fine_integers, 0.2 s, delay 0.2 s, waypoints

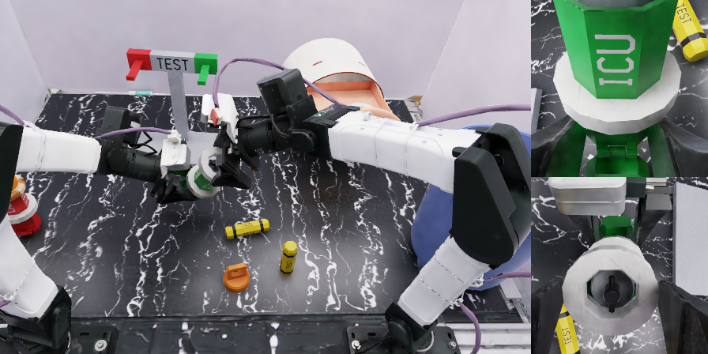R 272 41 194, 14 87 -47, 95 1 30, 72. L 304 95 90, 11 -90 -41, -96 1 -29, 46. Camera -254 -10 708, 69 -6 -72, -2 -100 6
27179,4078,19440,-14816,-17810,-12020,7153,30422,9474,9006,14239,-17301,12256,4602

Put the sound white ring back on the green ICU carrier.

27355,3872,18878,-15150,-17620,-12052,3046,30428,9488,8993,14206,-17293,12302,3528
